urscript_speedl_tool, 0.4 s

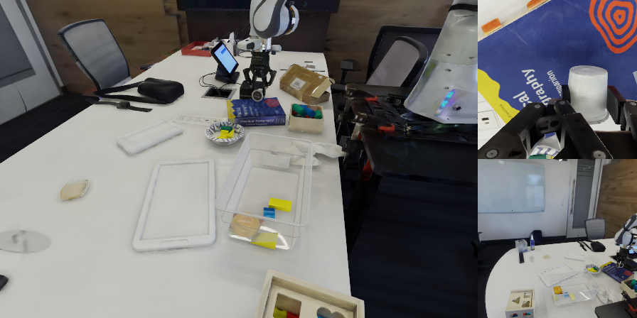R 84 393 994, 1 100 -8, 92 -4 -39, 41. Camera 510, 0 60 80, 100 0 0

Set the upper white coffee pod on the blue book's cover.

speedl(in_tool([0.000, 0.001, 0.028, 0.00, 0.00, 0.00]), a=5)
rq_move(252)
